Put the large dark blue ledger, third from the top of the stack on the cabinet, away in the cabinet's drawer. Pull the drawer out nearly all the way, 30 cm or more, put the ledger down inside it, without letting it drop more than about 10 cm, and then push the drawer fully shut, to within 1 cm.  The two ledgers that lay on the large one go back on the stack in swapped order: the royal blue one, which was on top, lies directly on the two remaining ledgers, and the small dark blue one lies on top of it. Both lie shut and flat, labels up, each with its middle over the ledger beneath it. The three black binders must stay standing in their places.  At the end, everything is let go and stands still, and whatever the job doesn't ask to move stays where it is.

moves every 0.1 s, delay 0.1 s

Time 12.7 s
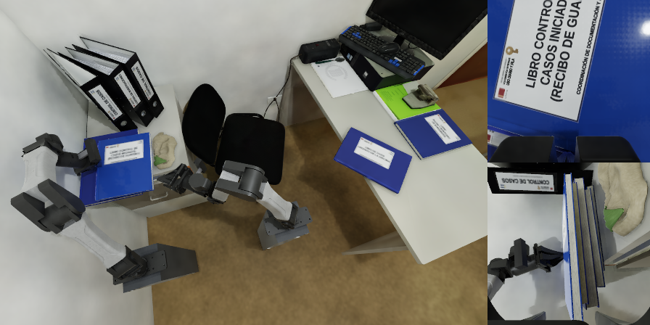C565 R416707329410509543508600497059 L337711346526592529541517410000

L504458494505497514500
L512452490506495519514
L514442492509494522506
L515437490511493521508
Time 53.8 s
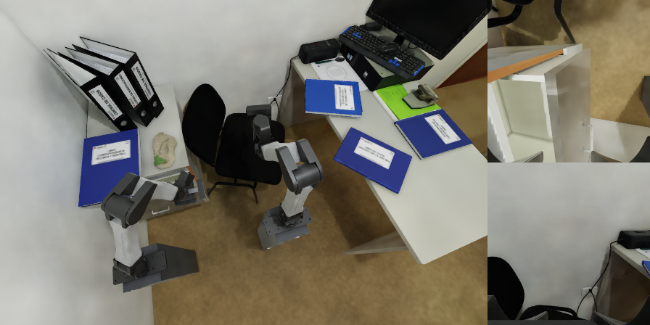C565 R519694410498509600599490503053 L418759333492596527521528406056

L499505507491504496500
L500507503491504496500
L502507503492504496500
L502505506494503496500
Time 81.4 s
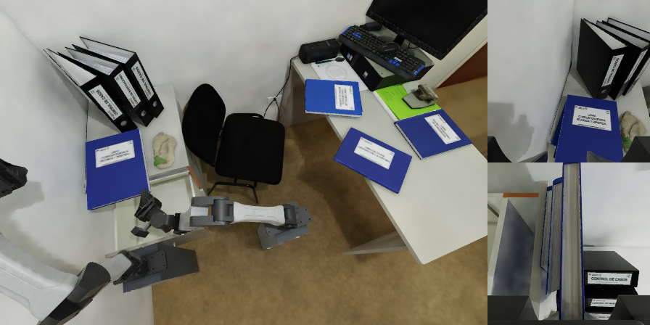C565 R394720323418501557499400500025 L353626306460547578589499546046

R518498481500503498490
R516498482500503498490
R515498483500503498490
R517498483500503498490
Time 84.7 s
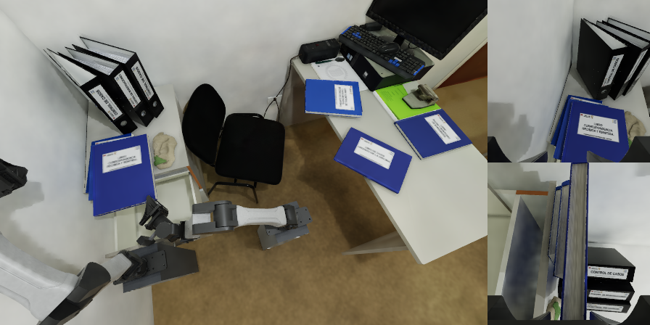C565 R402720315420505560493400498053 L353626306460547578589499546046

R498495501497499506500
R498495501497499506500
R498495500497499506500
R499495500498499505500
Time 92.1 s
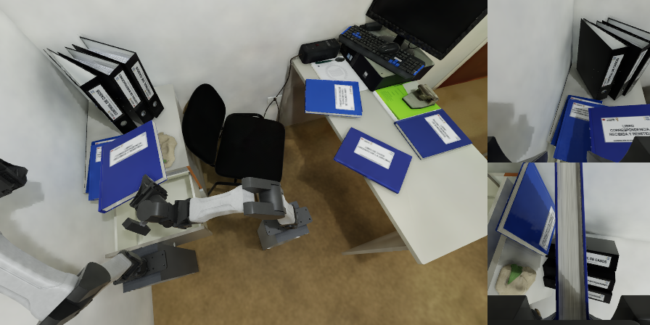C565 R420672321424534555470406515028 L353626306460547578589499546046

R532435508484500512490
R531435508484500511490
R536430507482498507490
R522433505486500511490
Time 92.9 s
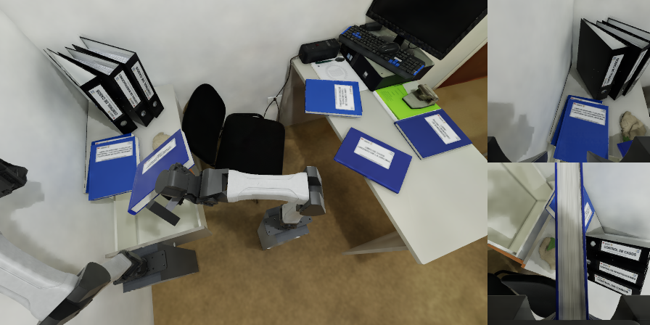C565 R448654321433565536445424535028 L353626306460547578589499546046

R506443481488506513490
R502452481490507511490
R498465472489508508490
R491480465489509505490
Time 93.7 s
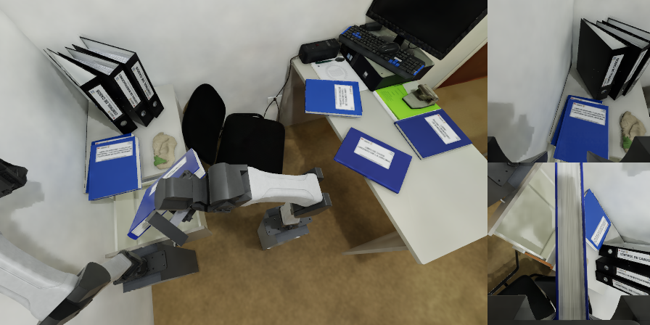C565 R460641301440577522438438548028 L353626306460547578589499546046

R474520478493514500490
R468528482493514501490
R467523488495513503490
R460529493497512504490
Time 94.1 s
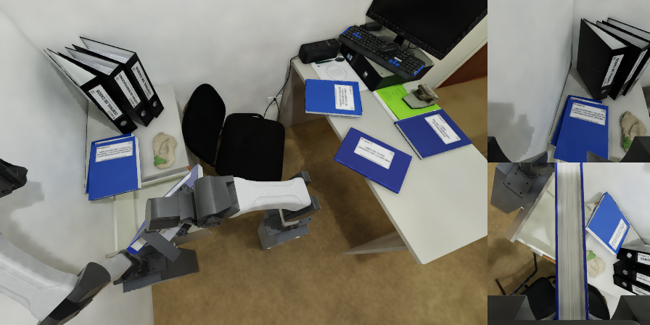C565 R459646295447583518435446554028 L353626306460547578589499546046

R454535497498511505490
R448542499498511506490
R443544501498510508490
R439543504498510510490
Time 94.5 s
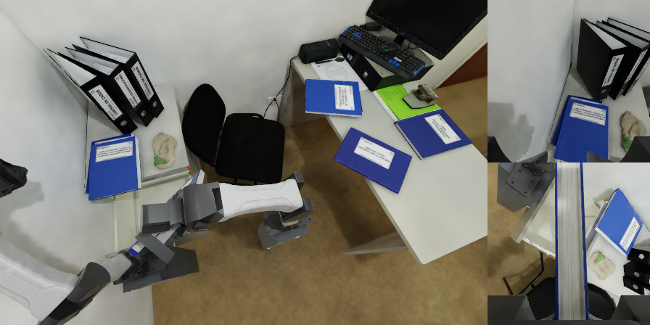C565 R456655294451585518433450555028 L353626306460547578589499546046

R436542505498510511490
R442532504499509512490
R442532504499509512490
R443534504499508511490
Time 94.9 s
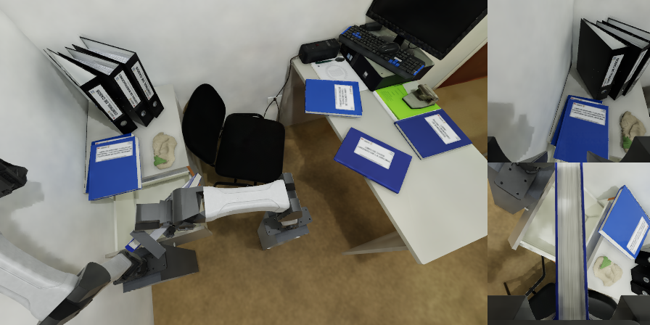C565 R447667296451585518435451558028 L353626306460547578589499546046

R442539505499508510490
R448535505499508510490
R448539506499508509490
R449539506499508509490
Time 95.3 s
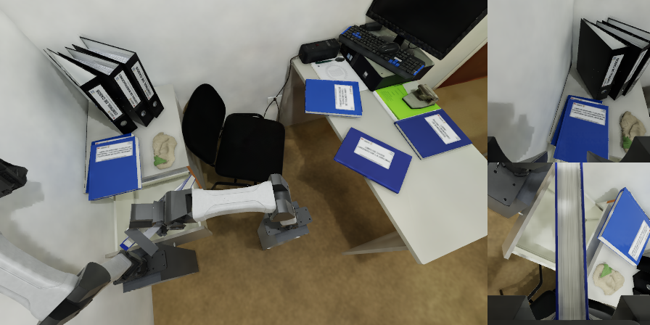C565 R439676298451585518436451558028 L353626306460547578589499546046

R446541507498508510490
R450535505499507510490
R449536506499507511490
R449537506499507511490
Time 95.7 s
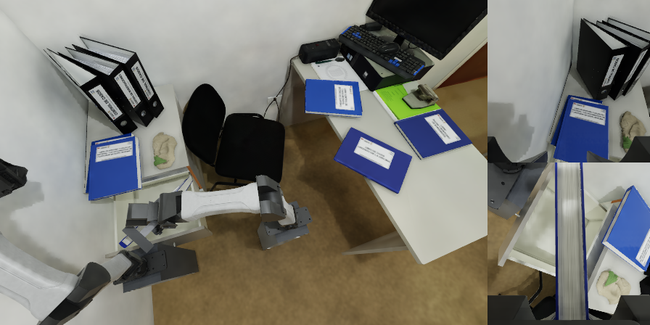C565 R432686300452586517435452559028 L353626306460547578589499546046

R446540507498508511490
R451534506498508511490
R451536507498508510490
R451535507498508510490
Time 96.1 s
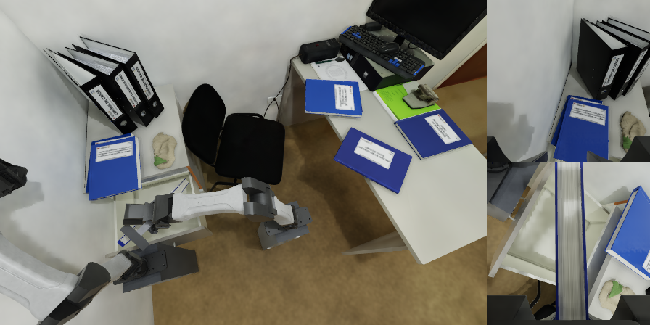C565 R425697301452586517435452560028 L353626306460547578589499546046

R448536507498507511490
R451527506498507512490
R449525507498508514490
R446522507499508516490
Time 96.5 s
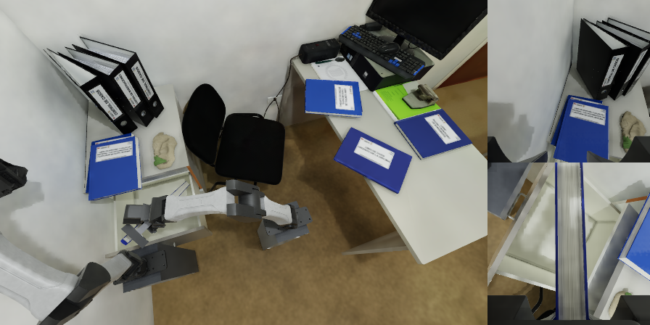C565 R421710303456588516434456560027 L353626306460547578589499546046

R442524508499508517490
R446517508499508517490
R449521510500509517490
R453525512501510516490
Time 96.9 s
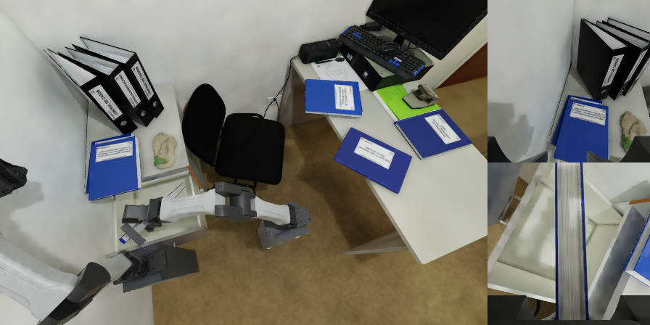C565 R414718305454587517435454561027 L353626306460547578589499546046

R453531514502512516490
R457524513502511516490
R461526517503513517490
R464525521505515518490
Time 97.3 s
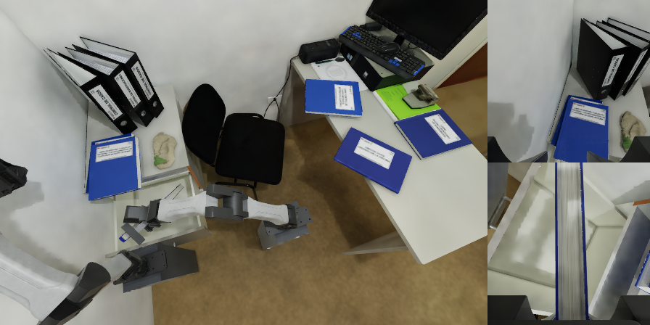C565 R409730307453587517436454561027 L353626306460547578589499546046

R462528524507517520490
R464522523507516519490
R469526526508518519490
R474529529509520519490
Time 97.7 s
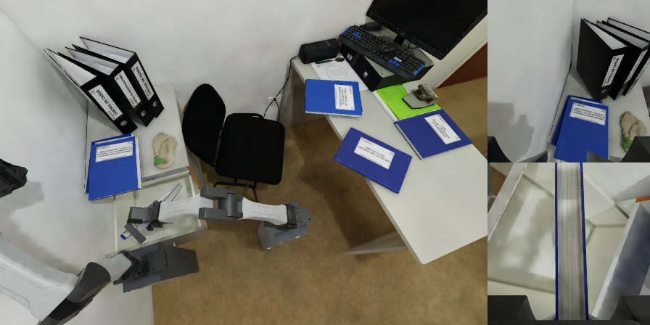C565 R405739310451584521440449562027 L353626306460547578589499546046

R475531531510521521490
R476526529510520521490
R479523529510520520490
R481519528510520519490
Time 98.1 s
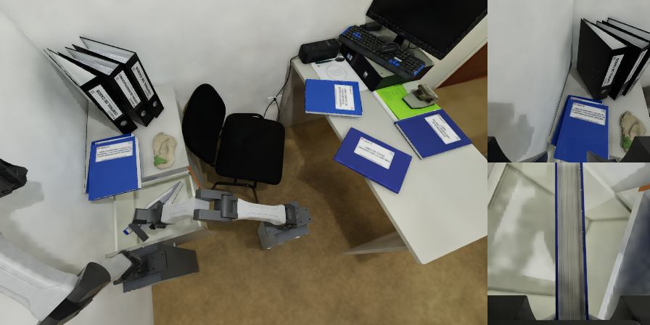C565 R404749314449581529446444562027 L353626306460547578589499546046

R482516526510519519490
R482512525509518520490
R481507524509518520490
R480501523508517520490
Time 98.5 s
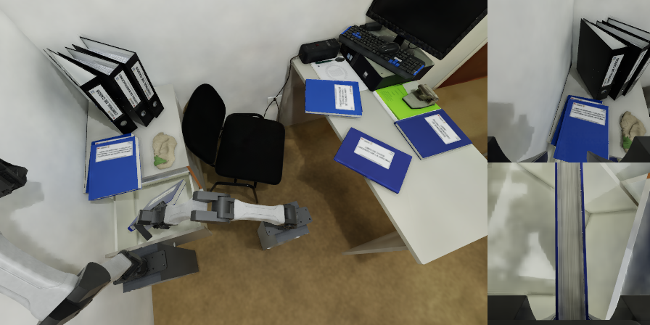C565 R404757316449579533449441562027 L353626306460547578589499546046

R480498523509517520490
R480497523509517520490
R480496523509517520490
R480497523509518520490
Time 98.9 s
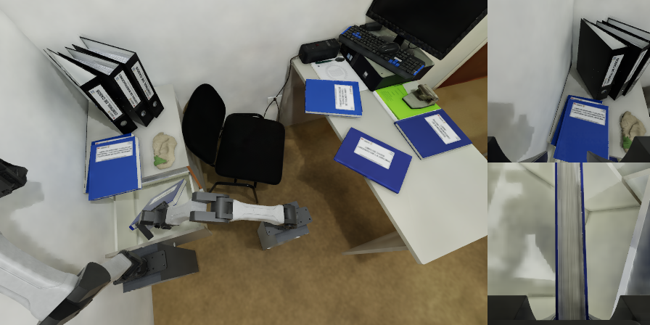C565 R404761317448578536451439562027 L353626306460547578589499546046

R481494522508517520490
R480490521508517519490
R480486520507516519490
R480484520508516519490
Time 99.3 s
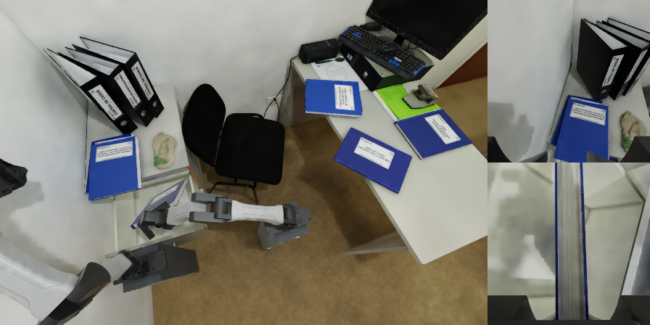C565 R404763318449578537452438562027 L353626306460547578589499546046

R480484520508515519490
R480485519508515519490
R482484519508514518490
R485483517507513516490
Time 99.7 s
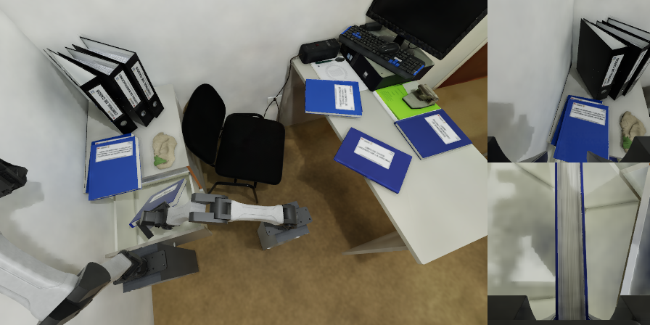C565 R402764319447575540458436564027 L353626306460547578589499546046

R488481515507510513490
R490482513507508511490
R491484511506506509490
R492487509505504507490
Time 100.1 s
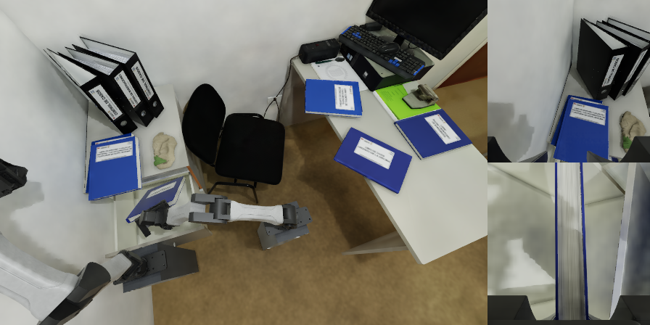C565 R401762321445570546466431564027 L353626306460547578589499546046

R493490506503503506490
R494493503502501505490
R494494501502500504490
R494495499501500504490
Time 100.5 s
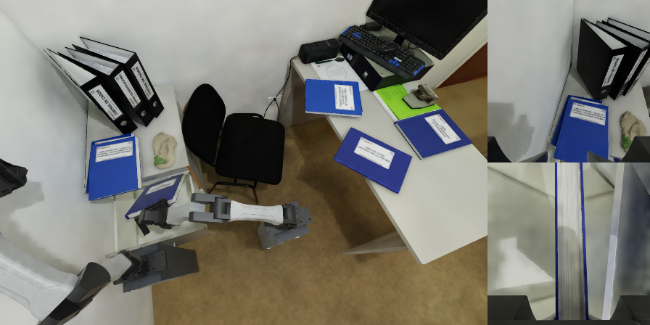C565 R401761323445568549469429563027 L353626306460547578589499546046

R494495499501500504490
R493495499501500504490
R494506499501500505490
R495519498500500507490
R496529498500500508490
R497536497499500508490
R499538497499500507490
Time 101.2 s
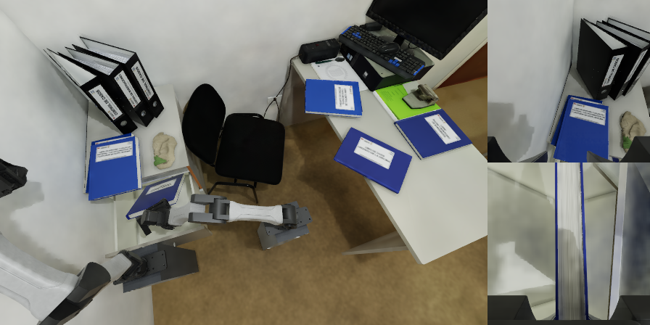C565 R401768323443566549471428563027 L353626306460547578589499546046

R498537496498500508490
R496534496498501509490
R491529496498500511490
R491531497499499509490
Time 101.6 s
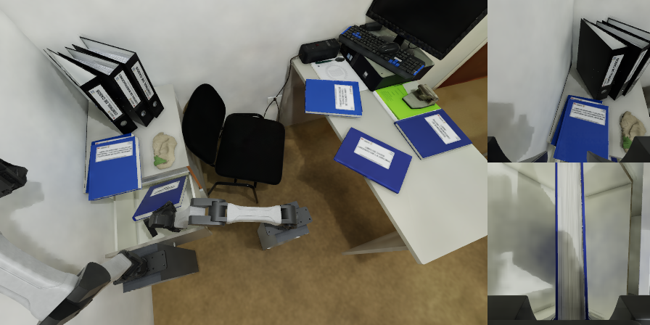C565 R402779323442563551475426562027 L353626306460547578589499546046

R495534497502498507490
R498527497501498504490
R501520496500497502490
R504519494492497497514
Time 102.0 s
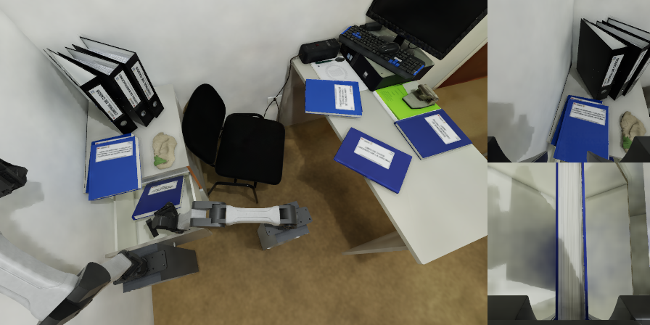C565 R400784324438557554482423561026 L353626306460547578589499546046

R505523492484496494512
R506529490479496492536
R511541484472494489521
R520554479469492484519
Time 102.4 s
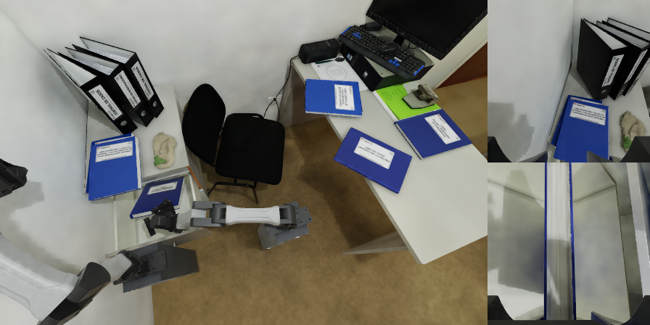C565 R397781324437554555489423563068 L353626306460547578589499546046

R528565474468491482500
R530563475471491482506
R533562476475491481500
R534560478478491481500
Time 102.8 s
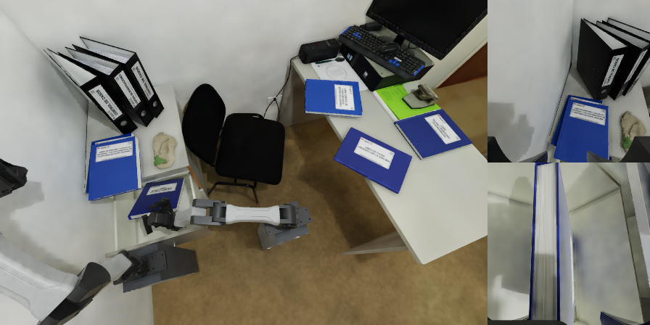C565 R395782324436559549489430571074 L353626306460547578589499546046

R537566474475491480500
R538566474476491480500
R538565474477491480500
R539565475479491480500
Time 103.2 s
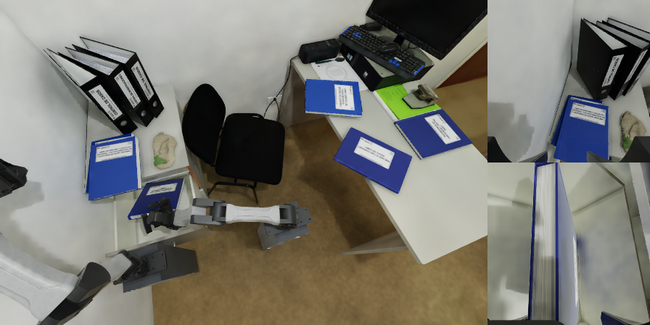C565 R395783323435560547489432573074 L353626306460547578589499546046

R539564475479491480500
R539564475480490480500
R539564476480490481500
R539562476481491481500
